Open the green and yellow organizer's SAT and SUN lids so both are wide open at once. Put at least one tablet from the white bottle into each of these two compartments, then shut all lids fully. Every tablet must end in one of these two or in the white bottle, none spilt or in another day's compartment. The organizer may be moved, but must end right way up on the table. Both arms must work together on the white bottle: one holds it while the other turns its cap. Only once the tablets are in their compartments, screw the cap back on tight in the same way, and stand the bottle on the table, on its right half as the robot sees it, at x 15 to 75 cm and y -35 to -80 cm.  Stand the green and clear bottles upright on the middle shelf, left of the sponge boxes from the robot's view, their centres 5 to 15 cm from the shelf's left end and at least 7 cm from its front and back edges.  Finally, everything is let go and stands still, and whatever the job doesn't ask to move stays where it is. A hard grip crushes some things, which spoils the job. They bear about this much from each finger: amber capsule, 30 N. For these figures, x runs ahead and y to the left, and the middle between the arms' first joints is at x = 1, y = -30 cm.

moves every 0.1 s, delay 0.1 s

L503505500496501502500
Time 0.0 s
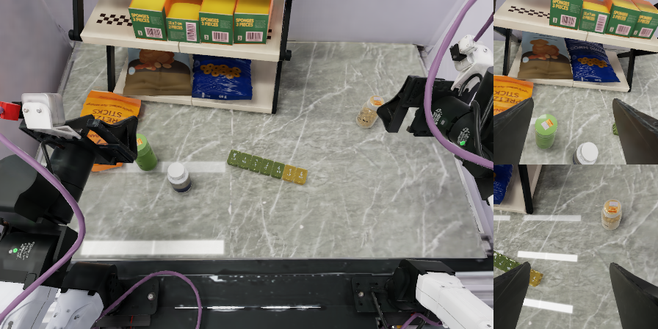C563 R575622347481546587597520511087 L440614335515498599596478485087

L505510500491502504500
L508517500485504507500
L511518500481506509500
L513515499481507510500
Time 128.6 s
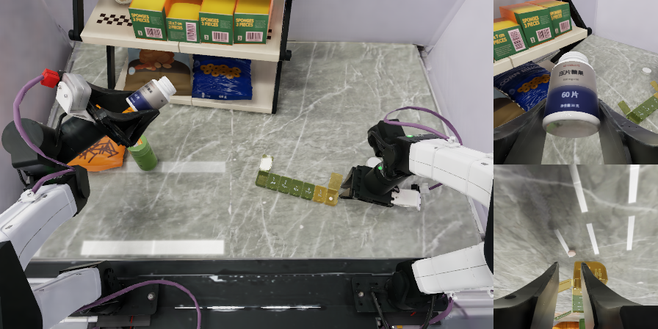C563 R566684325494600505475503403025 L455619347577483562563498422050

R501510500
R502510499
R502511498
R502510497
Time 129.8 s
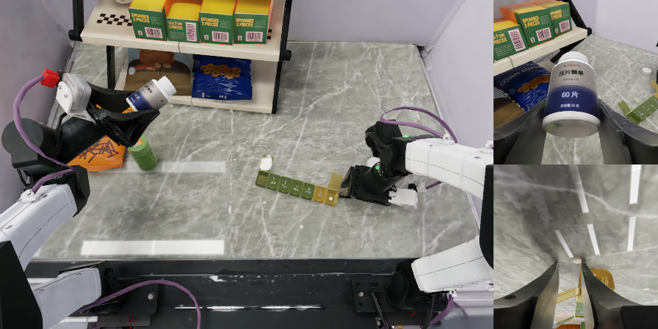C563 R566687326495600505475503403025 L455619347577483562563498422050

R501502496
R501502496
R501501496
R501500496
R501499495
R502497495
R502498495
R502498495
R502499495
R502500495
R502500495
R502500495
R502500495
R502500495
R502500495
R501500495
R501500496
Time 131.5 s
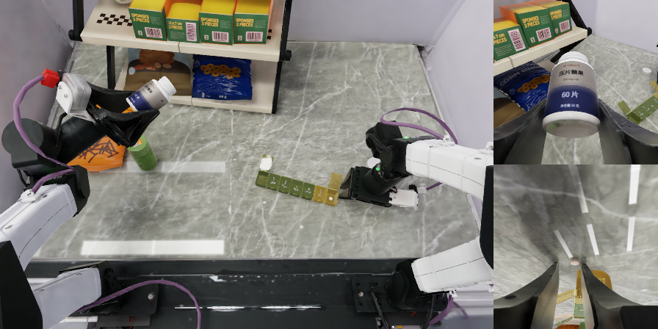C563 R566687326495600505475504403025 L455619347577483562563498422050

R501500497
R501500497
R500500497
R500500497
R500500497
R500500498
hold
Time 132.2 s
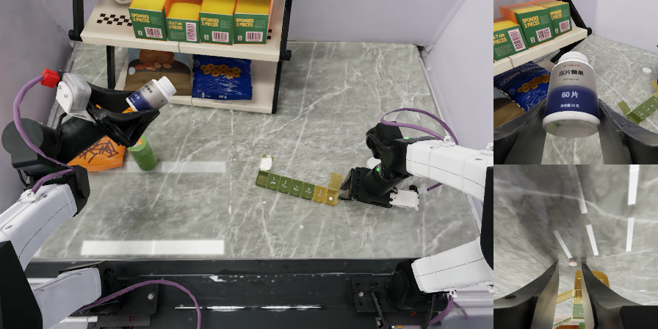C563 R566687325495600504475503403025 L455619347577483562563498422050

hold
hold
hold
hold
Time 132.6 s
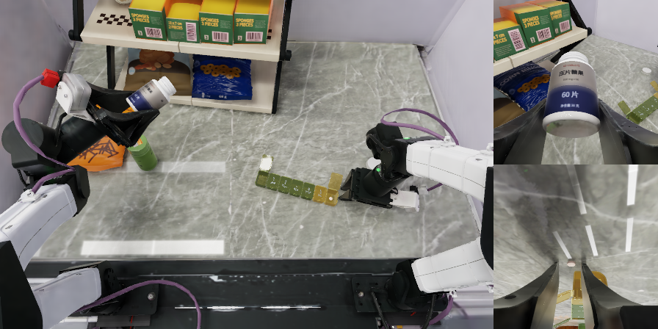C563 R566687324495600504475502403025 L455619347577483562563498422050

hold
R499500501501500501487
R499499501501500501487
R499499502501500501490
R500499505
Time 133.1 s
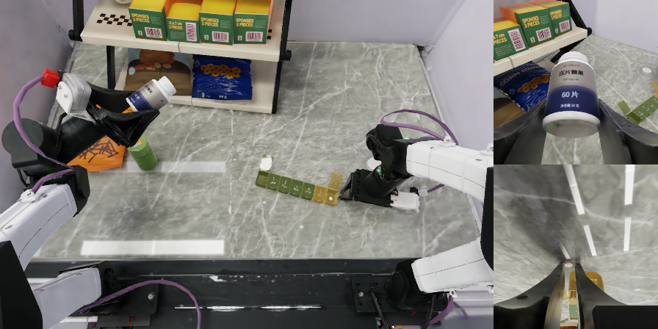C563 R566687323495600502476501403012 L455619347577483562563498422050

R500499505
R500499505
R500499505
R500499505
R500499505
R500499505
R500499504
R499500502
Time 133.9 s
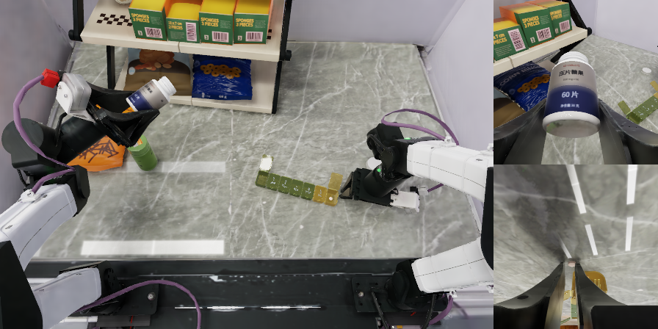C563 R566687325495600504475503403012 L455619347577483562563498422050

R499500500
hold
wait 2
R500500499499500500494
R500500499499500500494
